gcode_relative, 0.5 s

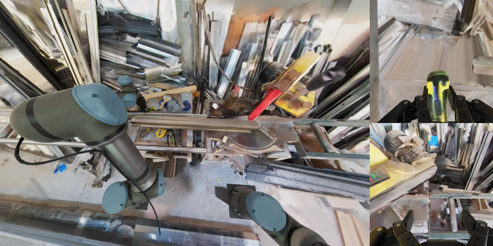R 378 -695 437, 49 -3 -87, 0 -100 4, 88. L 591 389 19, 0 -3 -100, 99 12 0, 38. Camera 86 -14 777, 46 7 -89, 6 -100 -5

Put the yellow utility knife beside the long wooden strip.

T2 G91 G1 X-0.4 Y-0.5 Z-0.1 A-0.2 B0.0 C-0.4 S5.4
